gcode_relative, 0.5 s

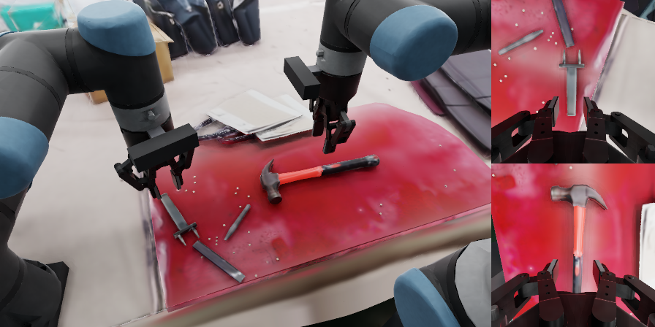R 294 -146 122, -1 0 -100, 96 28 0, 45. L 185 149 101, 0 0 -100, -59 81 0, 32. Camera -174 -13 534, 69 3 -72, 3 -100 -2

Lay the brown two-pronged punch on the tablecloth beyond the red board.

T1 G91 G1 X2.4 Y-20.3 Z14.8 A0.0 B0.0 C0.0 S45.3
T2 G91 G1 X0.0 Y0.0 Z-4.2
